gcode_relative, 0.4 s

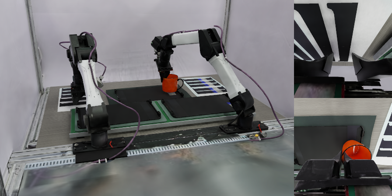R 485 -87 85, 50 -1 -87, -1 -100 1, 5. L 444 389 25, 1 -6 -100, -100 -1 -1, 64. Camera -914 343 565, 90 -22 -38, -24 -97 0

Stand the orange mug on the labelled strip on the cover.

T1 G91 G1 X-0.6 Y-0.1 Z-2.0 A0.0 B0.0 C0.0 S0.0
T2 G91 G1 X0.0 Y0.0 Z0.0 A0.0 B0.0 C0.0 S64.4
